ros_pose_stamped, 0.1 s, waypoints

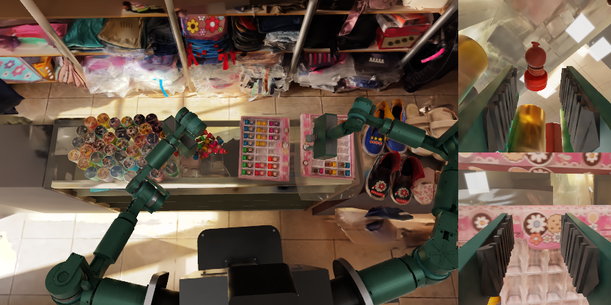R 463 -290 101, 15 20 -97, 98 -13 13, 34. L 491 236 45, -8 20 -98, -78 -63 -7, 31. Camera 78 45 1272, 30 -1 -95, -6 -100 -1
right_pose: {position: {x: 0.4634, y: -0.2899, z: 0.1007}, orientation: {x: -0.741, y: -0.660, z: -0.124, w: 0.025}}
right_gripper: {position: 0.0339}
left_pose: {position: {x: 0.4913, y: 0.2360, z: 0.0446}, orientation: {x: -0.898, y: 0.425, z: 0.078, w: 0.075}}
left_gripper: {position: 0.0307}

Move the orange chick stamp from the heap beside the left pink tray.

right_pose: {position: {x: 0.4636, y: -0.2904, z: 0.1001}, orientation: {x: -0.742, y: -0.659, z: -0.124, w: 0.025}}
right_gripper: {position: 0.0347}
left_pose: {position: {x: 0.4907, y: 0.2382, z: 0.0394}, orientation: {x: -0.899, y: 0.425, z: 0.079, w: 0.073}}
left_gripper: {position: 0.0314}
